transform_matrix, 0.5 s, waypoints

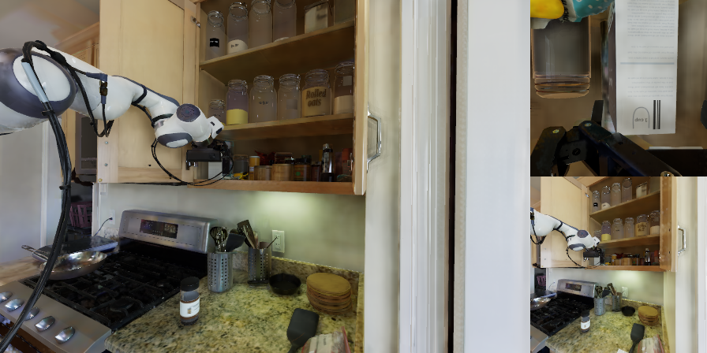R 831 183 640, 87 42 -27, -44 90 0, 88. Camera 44 -480 530, 90 44 0, 44 -90 1
matrix: -0.241 -0.437 0.867 0.831 -0.118 0.899 0.421 0.183 -0.963 -0.001 -0.268 0.640; gripper: 0.088

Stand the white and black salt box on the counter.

matrix: -0.236 -0.438 0.867 0.880 -0.118 0.899 0.422 0.207 -0.965 -0.003 -0.263 0.652
